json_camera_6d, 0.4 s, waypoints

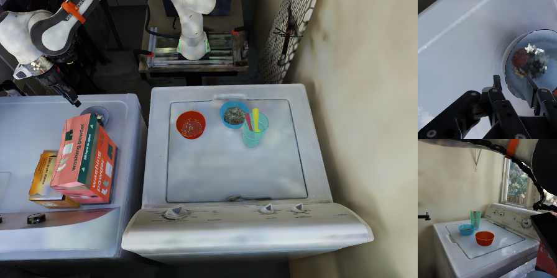R -514 -141 1027, 25 58 77, 78 35 -52, 31. Camera 958, 0 -46 -89
{"arm": {"position": [-0.514, -0.141, 1.027], "rotation": [0.571, -0.734, 0.369, 0.781, 0.347, -0.519], "gripper": 0.031}}

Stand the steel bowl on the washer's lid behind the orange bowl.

{"arm": {"position": [-0.499, -0.106, 1.072], "rotation": [0.574, -0.720, 0.391, 0.784, 0.346, -0.516], "gripper": 0.031}}
